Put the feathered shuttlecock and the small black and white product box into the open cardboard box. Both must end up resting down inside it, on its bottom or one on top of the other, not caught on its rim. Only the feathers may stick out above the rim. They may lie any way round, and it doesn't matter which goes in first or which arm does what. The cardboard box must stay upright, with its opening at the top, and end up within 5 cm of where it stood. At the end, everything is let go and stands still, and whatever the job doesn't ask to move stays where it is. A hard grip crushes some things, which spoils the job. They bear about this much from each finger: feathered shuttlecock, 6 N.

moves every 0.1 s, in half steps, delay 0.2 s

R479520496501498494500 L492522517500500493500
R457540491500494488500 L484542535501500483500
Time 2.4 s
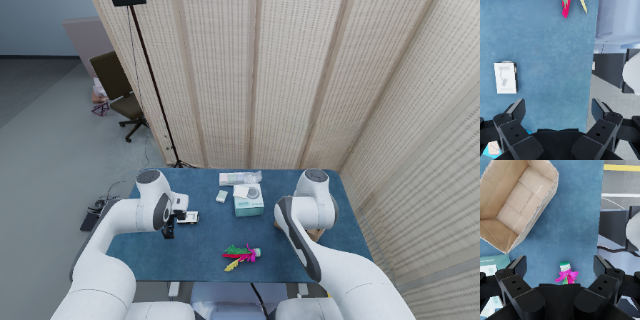C548 R561708344501600498501498400085e562622227 L435707340502600497504497400085e438622224

R450548488502494487500 L482552539502500480500
R439562485502494485500 L479568546499502475500
R437570485501494483500 L480578552499502472500
R432576485503494482500 L479582557498502471500
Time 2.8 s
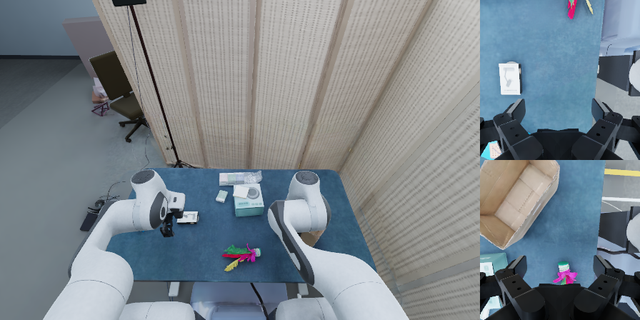C548 R555712343507600498504498400085e561622228 L432712345509600500505499400085e436620229

R448562487502494485500 L487568548499502475500
R448564487502494485500 L486566551499504475500
R446564488502494485500 L487564559500504474500
R439570488503494482500 L484568566501504471500
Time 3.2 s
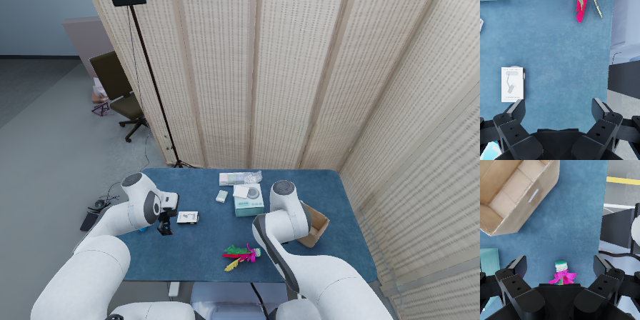C548 R545721341515599499508498400085e560621230 L428722351521598500505499400085e433616241

R450560488502496485500 L485558556500504477500
R449564489504494483500 L483564560498504478500
R449566489504494483500 L481568565500504477500
R442572489505492481500 L478574572500504474500
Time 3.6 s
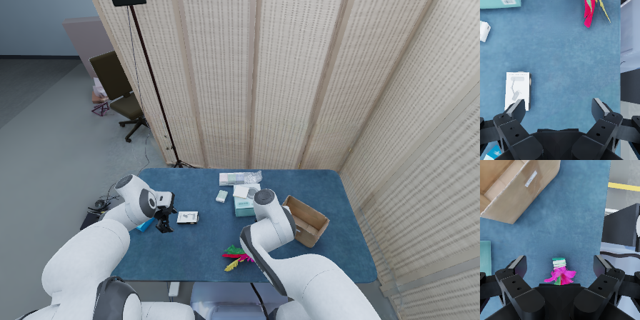C548 R537729339522598501512498401085e558619235 L425730357533594500505499400085e431614255

R452560490502494485500 L480566559500502481500
R449562489502494485500 L478570560499504479500
R445564491504492483500 L479572562500504477500
R435568493505492481500 L478576567500504474500
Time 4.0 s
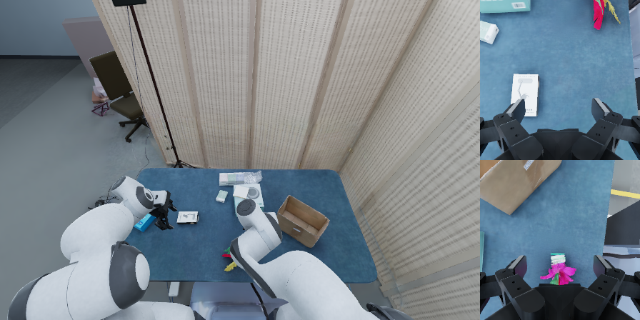C548 R529737337529596503515499401085e555617242 L422738365544590502505499400085e430615271

R444556497503494486500 L480564555498504478500
R440560497502494487500 L478566556498504478500
R442562501502494487500 L476566557499504475500
R440562502503494486500 L476564557499504472500
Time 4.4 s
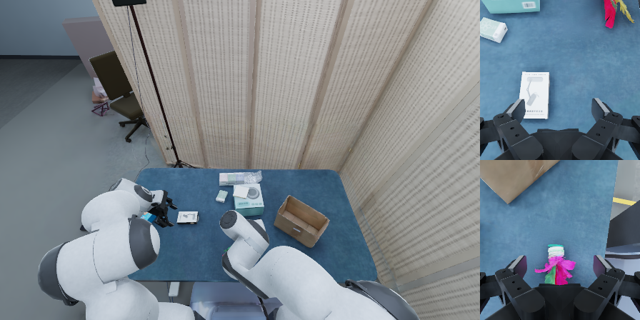C548 R521745334537592508520500402085e551615251 L420747372553585502505500400085e429619288

R441562499502496487500 L474562553500504474500
R447556497499498491500 L477558547501504478500
R455548499499500494500 L486550542500504481500
R468538501499500494500 L491540536501504483500
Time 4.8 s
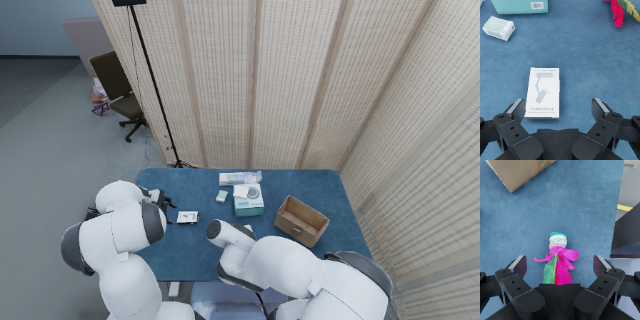C548 R513752334543589512525501403085e548615263 L416755378562579502505499400085e427626301

R475530501499500494500 L498530532502504485500
R480524503500500493500 L498524527502502485500
R484520500500500493500 L499522524502502487500
R484518500500500493500 L498520520502502487500
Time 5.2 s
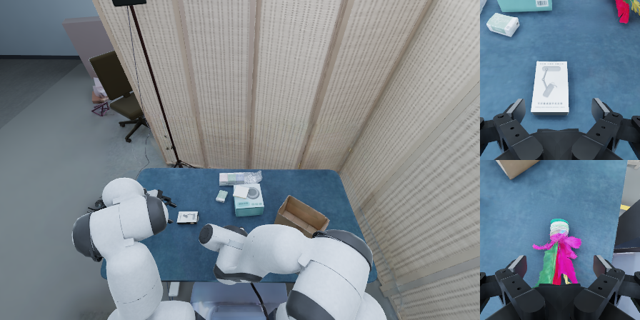C548 R508757333545589512526500403085e546616274 L414759382566575502504499400085e425631309

R486518499500500493500 L498520520502502487500
R486518499500500493500 L500520519502502487500
R490514499 L500516516501502490500
R493510500 L503512512502502492500
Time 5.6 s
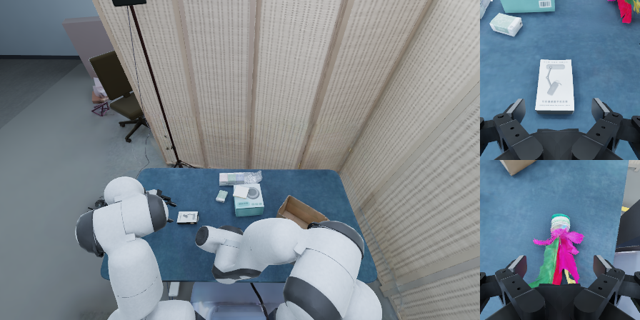C548 R506758333547588513526500404085e546617279 L413761384568573502504499400085e424634312

R496508500 L505508509502502492500
R498504501 L507506507502502492500
L506504506502502492500
L504504507503500493500
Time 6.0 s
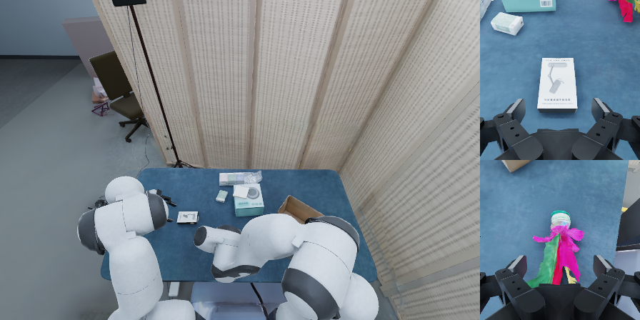C548 R505760333547587512526499403085e545618282 L413762385569573502503499400085e423635313

L503506505
L502506503
hold
hold
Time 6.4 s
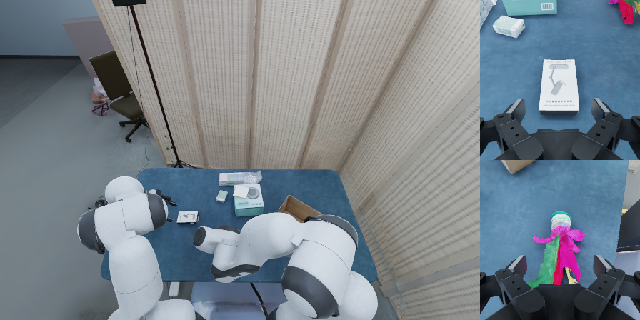C548 R505760333548587513526500403085e545618283 L414763385571571502503500400085e422636314

hold
hold
hold
hold
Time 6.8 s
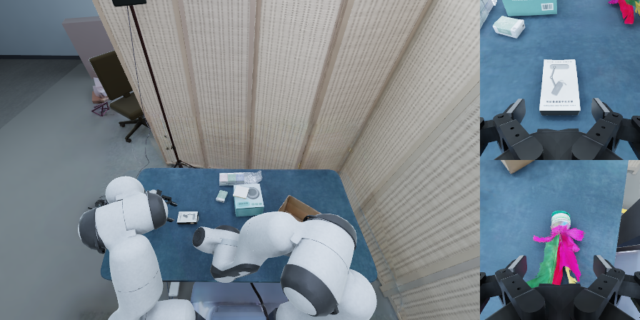C548 R505760333549587513526499403085e545618285 L414763386571571502503500400085e422637315

hold
R507524500 L511520498
R514550503501502502500 L524542497
R518570503498504501500 L531560497
R521584499497506502500 L535574495
R515580498496506505500 L527568495
R508568498494504506500 L518558496
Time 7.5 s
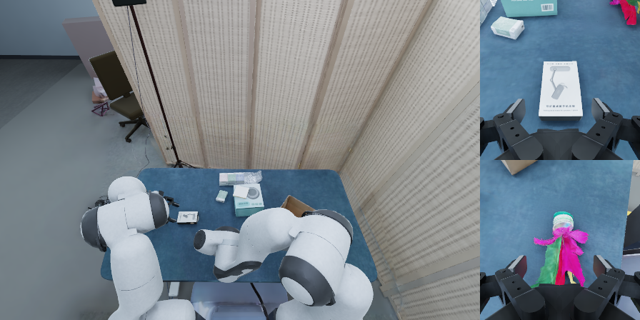C548 R508766334550585515526501403085e545620290 L418768386572569502503500400085e422639317

R502550499496504505500 L510542496500500507500
R497534502497502507500 L505530497500500507500
R493524504 L502522499501500506500
R495518503 L501518502501500506500
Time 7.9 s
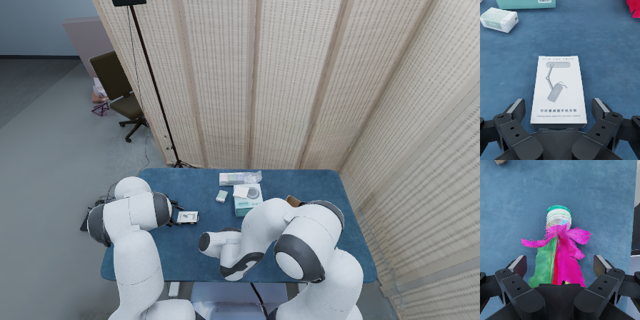C548 R510774334550585512524500403085e545624299 L421775385573569501503499400085e422642320

R495514503500500504460 L498516501501500506460
R496512500500500504460 L498514501501500506460
R496510500499500503460 L497514502501498506460
R496508500498502504460 L497512502501498506460
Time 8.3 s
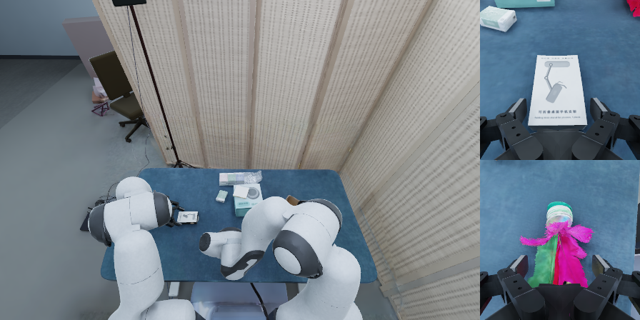C548 R510775334550586513524500403072e544625301 L422775385573568501502499400071e422642320

R497508502498502504465 L497512502501498506460
R497508502498502504474 L497512502501498506460
R497506499498500504483 L496512500501498506460
R499506498499500503492 L496512500501498506490
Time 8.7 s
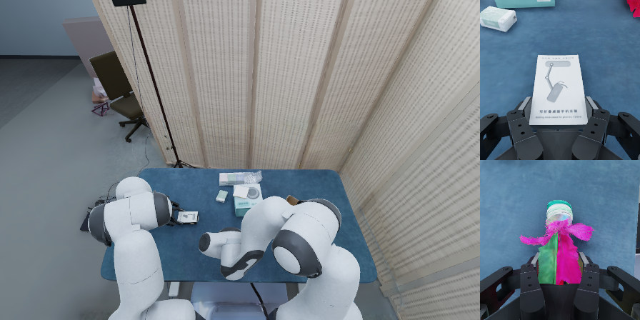C548 R510775334550586512524500403036e544625301 L422775385573568501502499400065e422642320

R499502498 L496512500501498506490
L496512500501498506490
L496512500501498506490
L496512500501498506490
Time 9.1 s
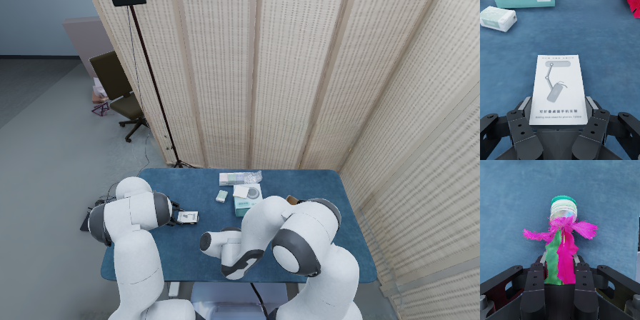C548 R509776334549587512524500403028e544625301 L422775385573568501502499400065e423642320

L496512500501498506490
L496512500501498506490
L496512500501498506490
R506480499 L507486500501502509490
R511460498 L519458500502506511490
R518428498497502507500 L534420498502520518490
R525398499494504513500 L548384490499532522490
R534374502496504517500 L556358484499540524490
R545362505499502517500 L560346480500542526490
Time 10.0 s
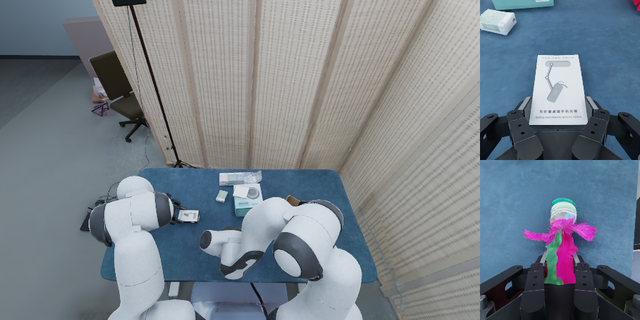C548 R509772333546589507522497402028e545622293 L424771387569573497494502400065e426638317

R556362503502500518500 L563348473500544526490
R561366500502500518500 L568356465499544524490
R567372499503502520500 L575366461500544523490
R571376494498502520500 L579376461500542523490
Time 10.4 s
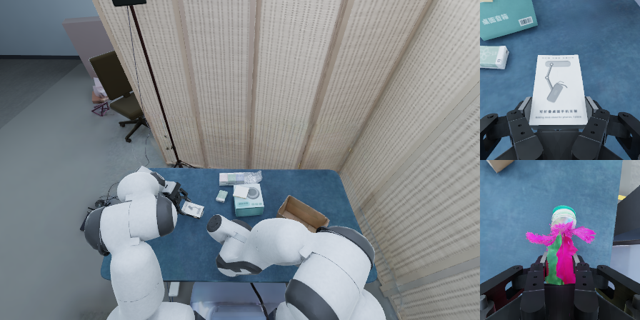C548 R512754335536593502519495402028e549616269 L434751389556582485470503405065e432629307

R574384487495502519500 L585384459503542524490
R574390483494502520500 L588390460503542524490
R577400481493502523500 L594400461505542523490
R581408479491502524500 L596406465506542525490
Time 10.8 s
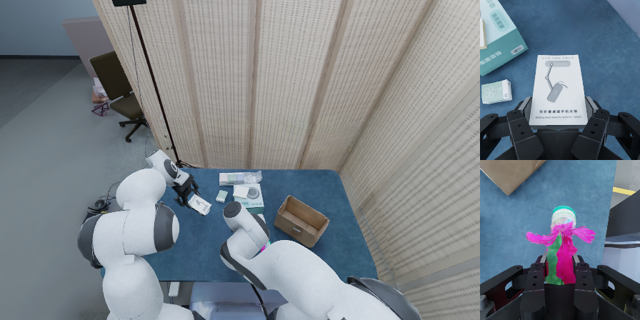C548 R522736338527596501516496401028e554616246 L448735388542588478448504415065e437623297

R579424475490502522500 L588420467506540522490
R573436474492502521500 L581432471505536520490
R563450476493500519500 L564444475504530518490
R564458477493500519500 L561454477504526518490
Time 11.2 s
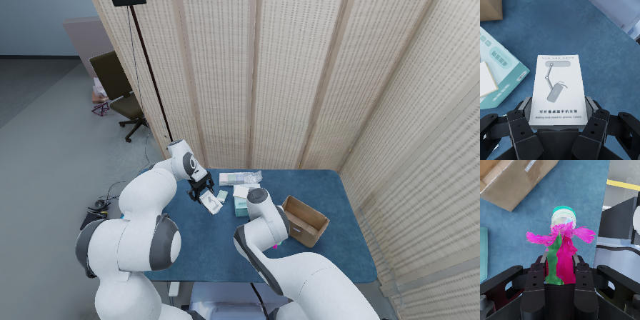C548 R534723338516599498514495401028e560620233 L465724386529593477429505430065e441620290

R566464478491500520500 L560458480507526519490
R566468481490502518500 L560460482506526517490
R571470482493502519500 L565464484509526518490
R572472484493502519500 L569466486510526517490
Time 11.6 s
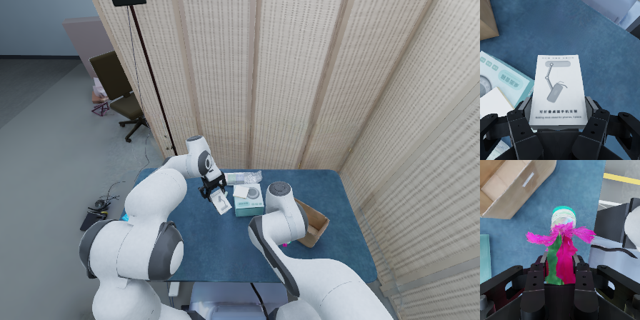C548 R544718338508600495513494401028e563622227 L478719385521595477418504443065e444619288

R571472485492500517500 L564470489512524516490
R573474486492500517500 L569476493515526517490
R577474488493500516500 L568480496517526516490
R576476491492498514500 L566482497516524514490
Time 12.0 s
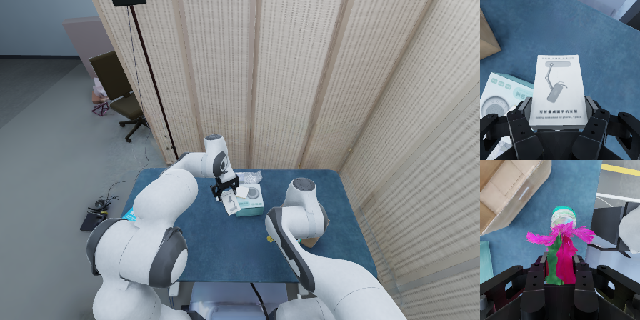C548 R555715337499600493512493401028e564623225 L491717383513597481410503457065e447619287

R579480491492498514500 L568484500516526514490
R582482492492498514500 L570486504516526514490
R578486494491498512500 L568490508517526513490
R581488495489498513500 L572492510516528511490
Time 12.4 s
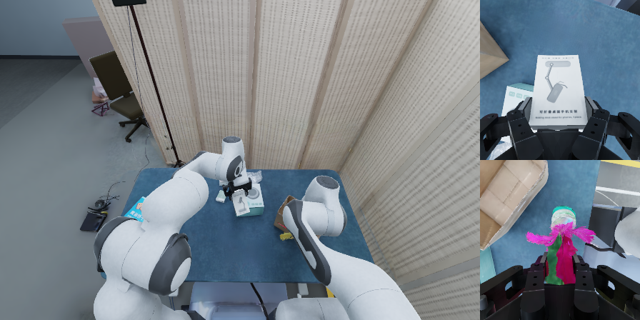C548 R566713337490599492511493401028e564623225 L504715382507599487404503471065e450619286

R584492495489498513500 L575492511518528510490
R581492498489498513500 L570492511517528508490
R583494498491498515500 L573490512517530508490
R585492497489498516500 L576490512519532507490
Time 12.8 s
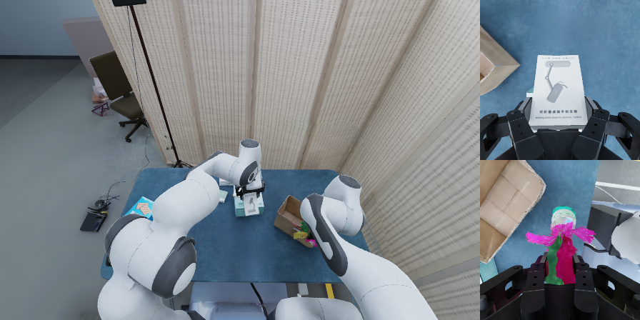C548 R577713337482598491510492401028e565622228 L518715381504600495401503486065e453620287

R582492497488498515500 L572490514519530507490
R585492497488496515500 L575490515519532507490
R586492499491496515500 L577490514519532505490
R582492499491496515500 L575490515518530506490
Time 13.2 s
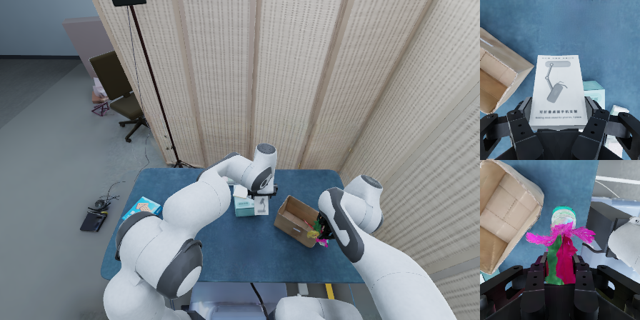C548 R589713337474596489509491401028e567619235 L531714381503600502400503502065e457621288

R577492500491496515500 L578490516519530505490
R573490500491496515500 L580488516519532505490
R564490501492496517500 L576488517518532503490
R542488503494496513500 L579488517519532500490
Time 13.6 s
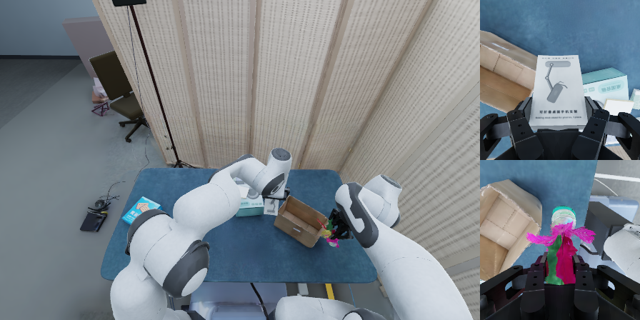C548 R601713337469594487509489401028e570617242 L545714380505599510402503518065e461623290

R519488505495498510500 L581488518519532500490
R500488504496496509500 L579490517519530500490
R490486504498496508500 L583490517519530500490
R489486502499496510500 L581490518519530500490
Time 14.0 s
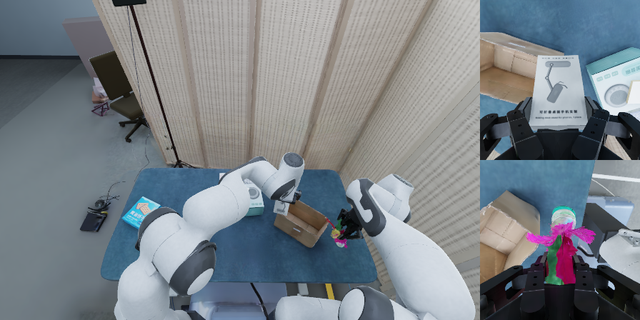C548 R607713337467593485509487401028e571616248 L558713380510598517406503535065e465626292

R488486500499496510500 L577490519518528498490
R492488502500498507500 L556490519514522501490
R497494502 L546490521513518502490
L537488522512516500490
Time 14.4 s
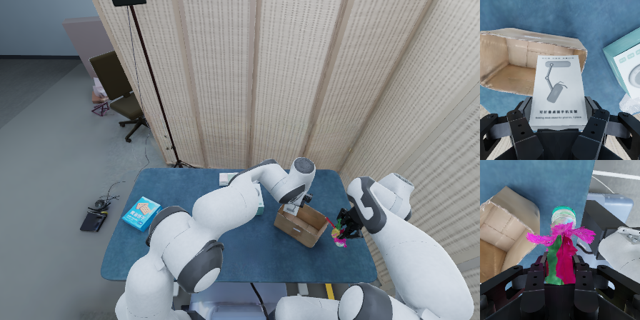C548 R606712338464592484511487401028e571615249 L571713379515596522412503548065e469628294

L533488520512514500490
L529488517510512501490
L524490516508510502490
L521490515508508502490
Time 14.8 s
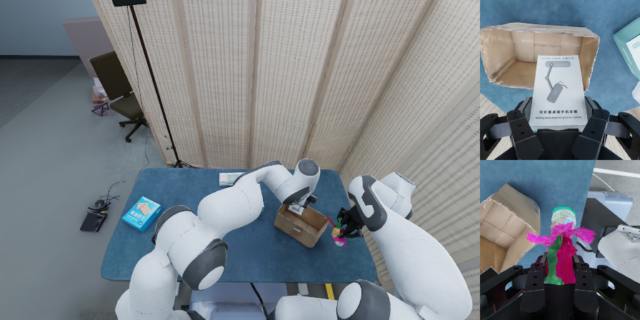C548 R606712338463592484511487401028e571615250 L577713380519595524416503554065e471630295

L519490516508508502490
L519490516509508504490
L519490516509508504490
L514490515508506502490
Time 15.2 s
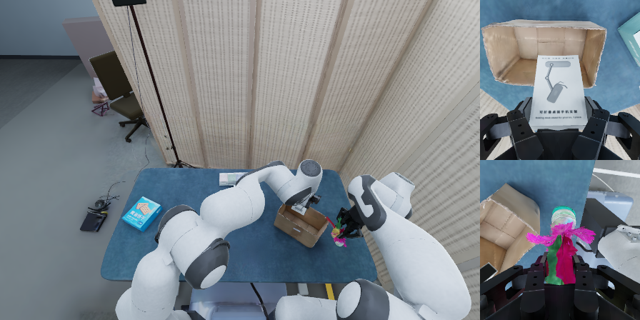C548 R606712338463592484511487401028e571615250 L580713380521595524418503558065e472631296

L508490516507504503490
L502492515507502503490
L498490515507500503490
L498490515507500503490
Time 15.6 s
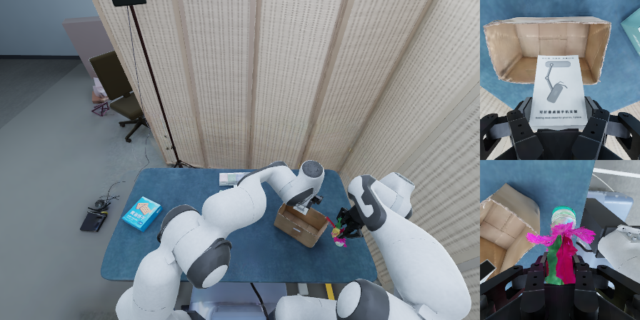C548 R606712338463592484511487401028e571615250 L582713380522594525420503559065e473632297

L497490514507500503490
L498492513
L498496508
L497498507
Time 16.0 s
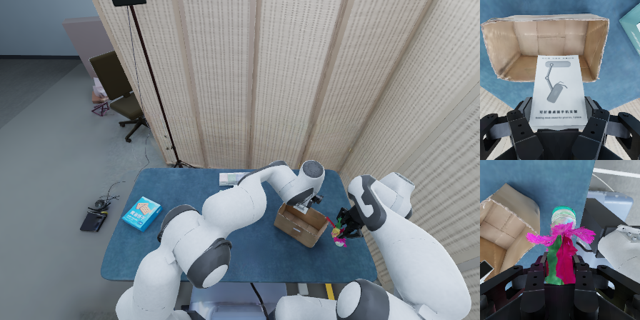C548 R606712338463592484511487401028e571615250 L582712381522594527420501560065e473632297

L498500504
hold
hold
hold
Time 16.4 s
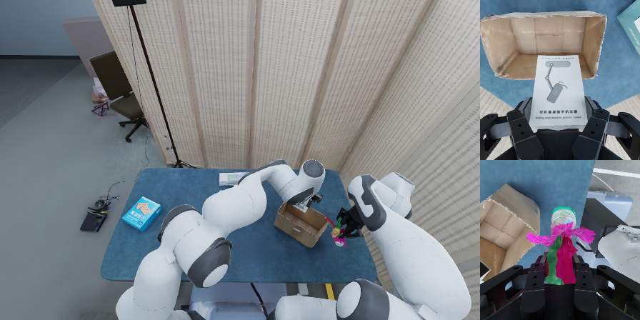C548 R606712338463592484511487401028e571615250 L582711382521594527420500560065e473632297

hold
hold
hold
hold
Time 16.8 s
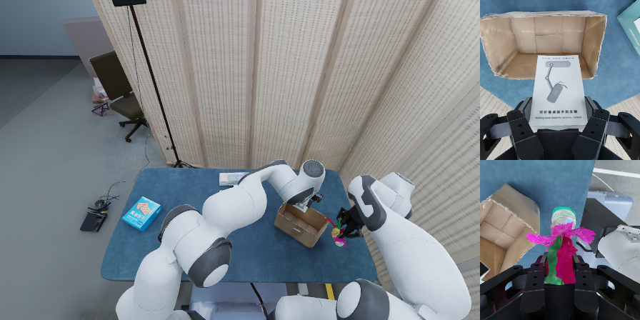C548 R606712338463592484511487401028e571615250 L582712382521594528420501560065e473632297

L496500498
hold
hold
hold
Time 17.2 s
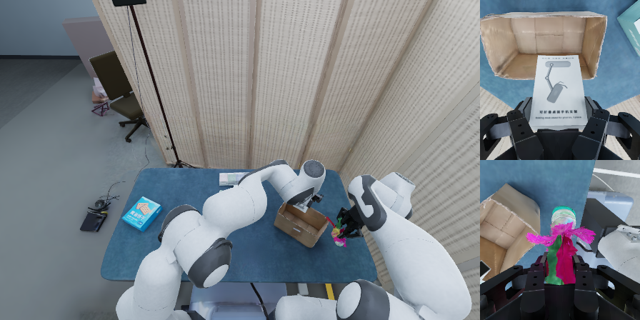C548 R606711338463592484511487401028e571615250 L582712382521594527420500560065e474633297

hold
L499530498
L499560498
L499560498
L503578498
L506586499
L506592499
L506598499
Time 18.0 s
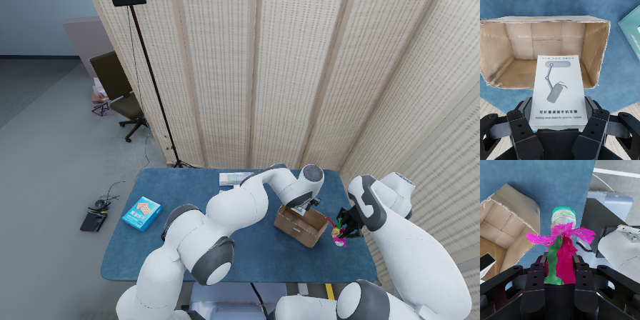C548 R606712338463592484511487401028e571615250 L581722382518595527419499559065e475635299

L506600499
L506598499
L505596497
L505596497
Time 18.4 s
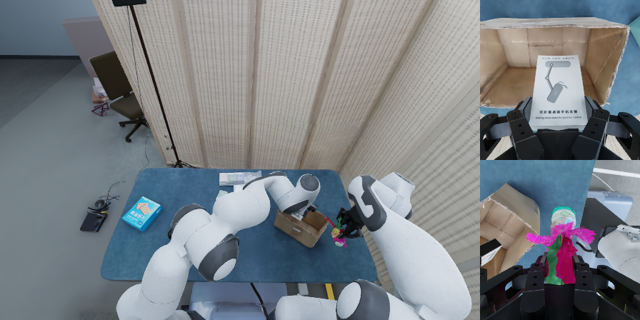C548 R606712338463592484511487401028e571615250 L582736382518595527419499559065e478639302

L505580497
L506570499
L506560499
L506548499
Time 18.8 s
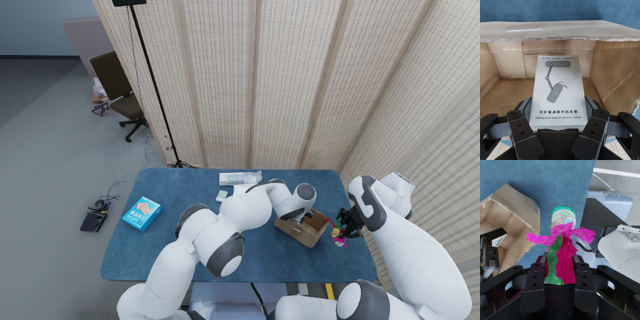C548 R606712338463592484511487401028e571615250 L582750381518595527420499559065e481644305

L506538499
L506528499
L506520501
L506512501501502494521
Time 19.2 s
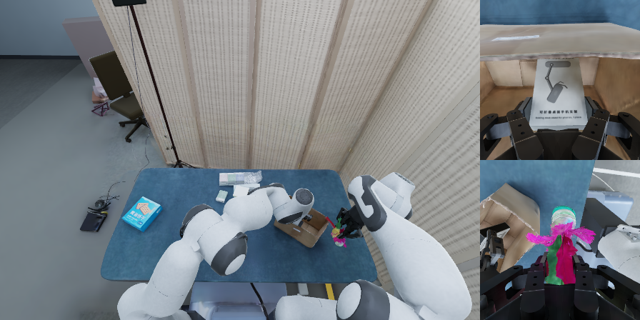C548 R606712338463592484511487401028e571615250 L582757381518595527420499559065e483647306

L506506501501502494521
L506502501501502494521
L507502503501502494513
L506502501501502494500
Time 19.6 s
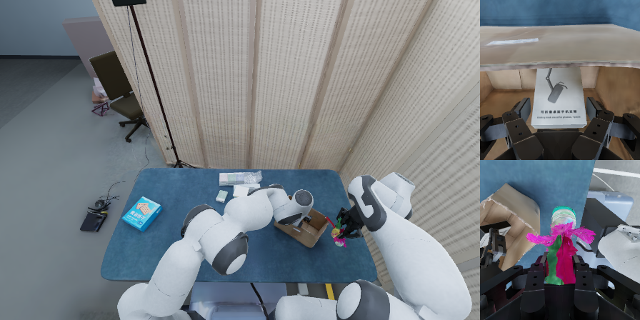C548 R606712338463592484511487401028e571615250 L582758381518595527420499559081e484648307

L504504502
L500506500
L497506499
L496504498
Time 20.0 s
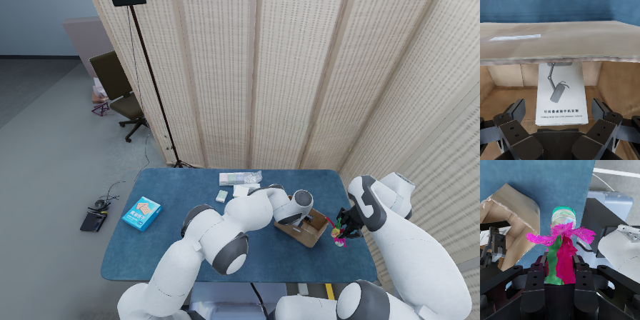C548 R606712338463592484511487401028e571615250 L583758381520594527420500560085e484648307

L496502498
L496498498
hold
L493468493
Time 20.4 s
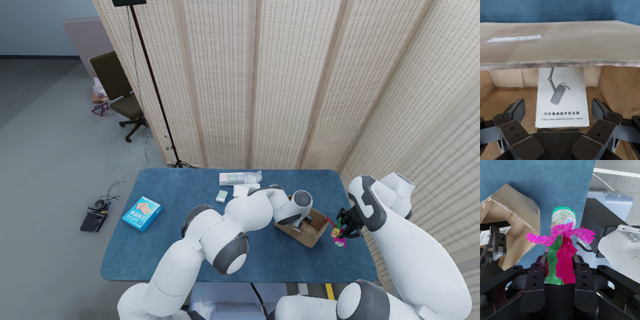C548 R606712338463592484511487401028e571615250 L583758381520594527420500560085e483647306

L489440486
L487432482
L480412475
L474404469
L468398463496500505500
L471420464494500506500
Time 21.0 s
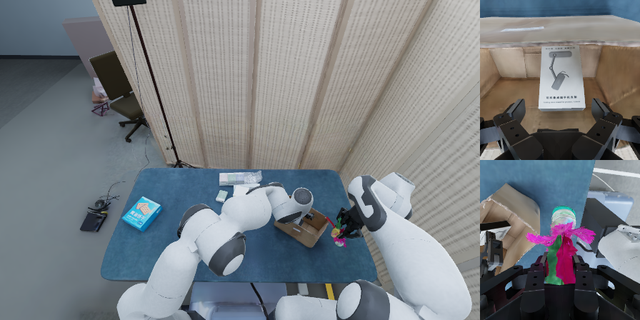C548 R606712338463592484511487401028e571615250 L583748381523593529420501560085e481643304

L468420463494500506500
L467420462494502506500
L464412461493502504500
L466430464493502504500
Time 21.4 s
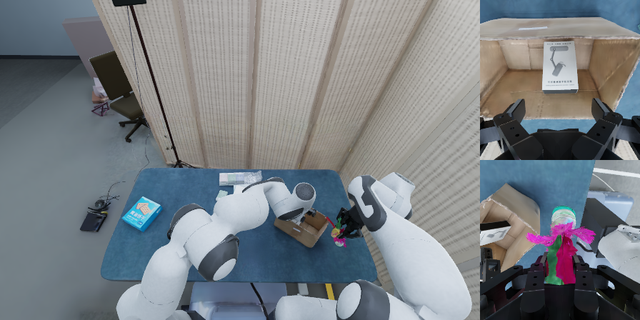C548 R606712338463592484511487401028e571615250 L581736379522593530420500560085e476636300

L451432469493502504500
L438434475491502505500
L427430477491500505500
L437444478493500504500
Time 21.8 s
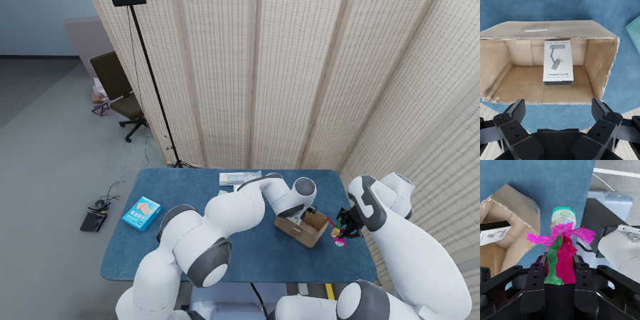C548 R606712338463592484511487401028e571615250 L577725378523593530420500560085e471631296

R492500510499488498500 L428456483494502506500
R485500521499478498500 L418468485494502506500
R478500530499468498500 L405474490493502504500
R488500526499472498500 L421480490493502504500
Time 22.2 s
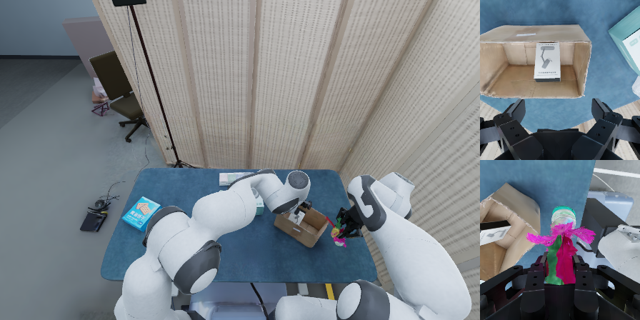C548 R604712338464592483513487402028e571615250 L568718379522593530420500559085e465626292

R494500529499468498500 L418484492493502504500
R498500532499466498500 L417486495494502501500
R497500537497460499500 L411490496494502501500
R500500531496468498500 L429490494
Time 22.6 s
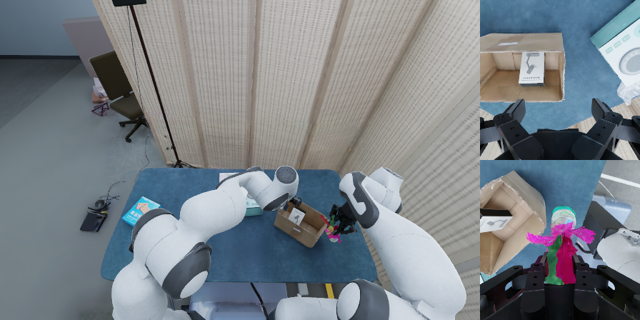C548 R600712342466592480525489404028e572615252 L556716382520593529419499559085e460623289

R498500532493466497500 L426488498
R497500533493464497500 L425488499
R494498536494460499500 L415488503
R496498528493466500500 L432490500
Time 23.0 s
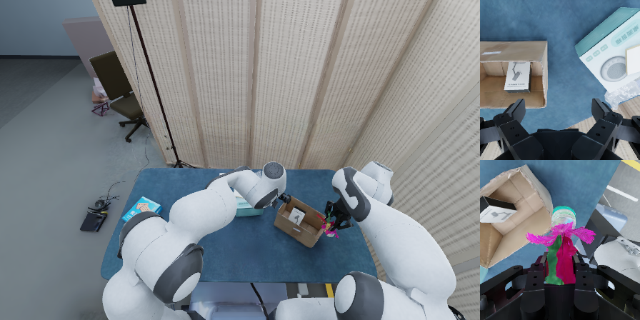C548 R597712346470592477539490408028e572615257 L545716385519594528419499559085e456620286

R495498531493464500500 L428488502
R494498532493462500500 L428488502
R492498533493460500500 L427488503
R497498525490468499500 L442488498
